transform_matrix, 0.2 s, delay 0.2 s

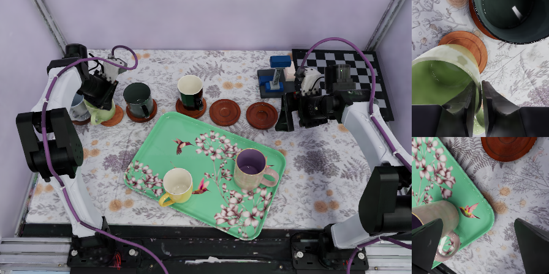R 337 -212 156, 43 50 -75, 41 -85 -33, 89. L 444 347 101, 37 -27 -89, -62 -78 -2, 6. Camera -176 4 948, 51 3 -86, 1 -100 -2
right matrix: 0.804 0.407 0.433 0.337 0.161 -0.850 0.501 -0.212 0.573 -0.333 -0.749 0.156; gripper: 0.089
left matrix: 0.688 -0.622 0.374 0.444 -0.560 -0.783 -0.270 0.347 0.461 -0.023 -0.887 0.101; gripper: 0.006

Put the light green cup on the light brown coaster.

right matrix: 0.803 0.408 0.434 0.338 0.161 -0.850 0.502 -0.212 0.573 -0.333 -0.748 0.156
left matrix: 0.677 -0.635 0.372 0.445 -0.548 -0.772 -0.322 0.334 0.492 0.014 -0.871 0.092; gripper: 0.000
